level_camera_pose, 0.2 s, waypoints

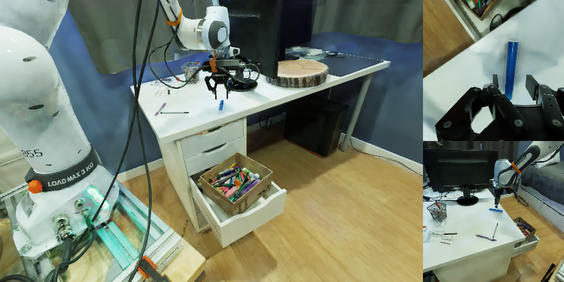R 14 371 889, -1 100 2, -99 -1 11, 48. Camera 432, -5 57 82, 100 9 0
R503593472499600502401499511048

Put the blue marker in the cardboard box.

R504593473500600500401499511047
